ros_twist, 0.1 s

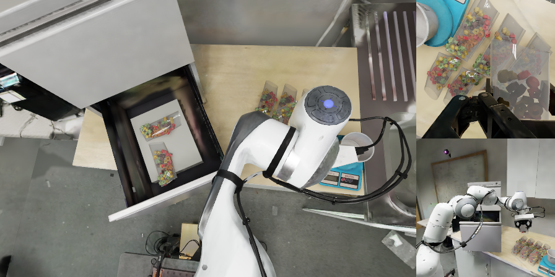R 609 -392 263, 9 -12 -99, -25 96 -13, 60. Camera 438 -208 952, 24 12 -96, 3 -99 -11

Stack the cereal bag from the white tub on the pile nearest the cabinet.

twist: {linear: {x: 0.056, y: 0.051, z: -0.071}, angular: {x: 0.39, y: 0.02, z: -0.62}}
gripper: {position: 0.060}
